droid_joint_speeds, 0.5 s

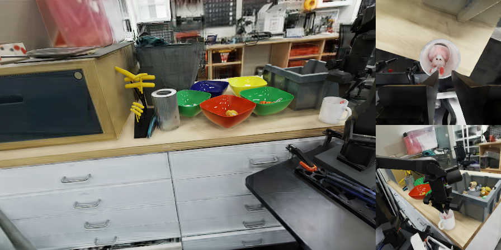R joints -50 90 70 -68 -2 -49, 183 -212 120, 5 0 -100, -3 -100 0, 21. Camera -187 571 393, 82 -32 -48, -40 -91 -8

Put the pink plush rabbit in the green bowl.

[0.06, 0.03, 0.03, -0.05, 0.06, -0.50, 0.75]
